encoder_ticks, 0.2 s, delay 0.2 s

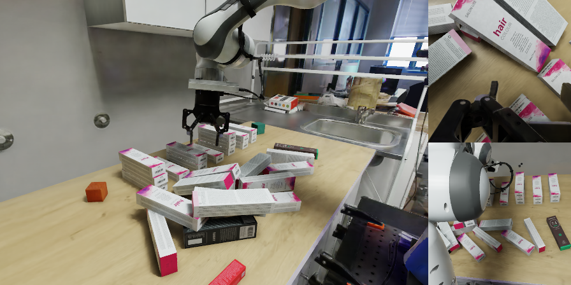R joints -10 22 15 -107 11 119 42, 588 99 115, -16 27 -95, 71 70 8, 74. Camera 135 569 365, 62 -70 -35, -75 -66 2
1930,2294,2223,833,2178,3399,2524,74

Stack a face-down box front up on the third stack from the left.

1817,2168,2156,623,2409,3417,2646,75
